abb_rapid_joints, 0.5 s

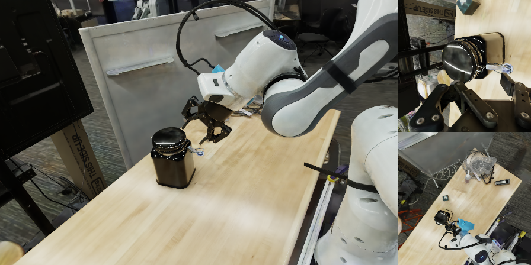R joints 21 -32 -39 -169 -44 177 -74, 449 -12 206, 60 11 -79, -79 -8 -61, 61. Camera 112 421 599, 48 -66 -58, -83 -55 -6
MoveAbsJ [21.4,-31.5,-38.9,-168.7,-43.7,177.2,-74.4], vmax, fine, tool0;
g_MoveTo 60.6;

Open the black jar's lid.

MoveAbsJ [23.7,-24.4,-39.9,-165.1,-43.5,180.4,-75.1], vmax, fine, tool0;
g_MoveTo 59.8;
